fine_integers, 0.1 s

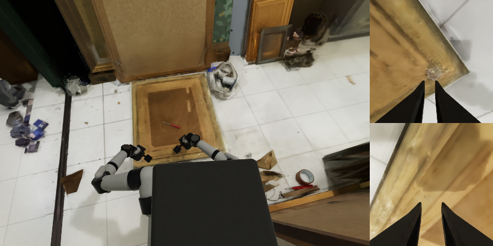R 449 -8 83, 1 1 -100, 76 65 1, 27. L 383 326 88, 0 0 -100, -84 55 1, 14. Camera -147 19 1417, 51 -2 -86, -5 -100 -1
44906,-787,8263,13060,28522,124,2730,38326,32614,8769,14951,-27617,-87,1416

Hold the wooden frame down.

44975,-1146,8068,13202,28445,-57,2786,38320,32615,8764,14952,-27616,-89,1479
